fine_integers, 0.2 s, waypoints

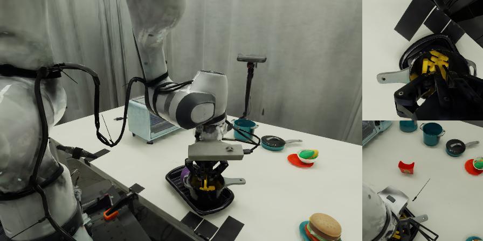R 400 -23 80, 0 1 -100, -78 63 0, 10. Camera 26 -385 496, 57 73 -37, 79 -61 0
40041,-2253,7993,-13584,28303,85,1046

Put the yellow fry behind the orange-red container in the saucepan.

39578,-2329,7675,-13382,28488,-25,0
